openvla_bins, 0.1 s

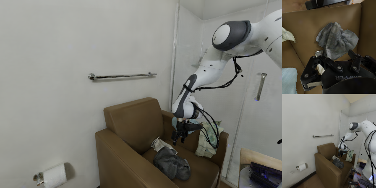R 261 351 788, -15 98 13, -83 -6 -56, 86. Camera 400, 0 -98 -21

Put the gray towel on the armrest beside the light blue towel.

126 138 130 128 127 128 204
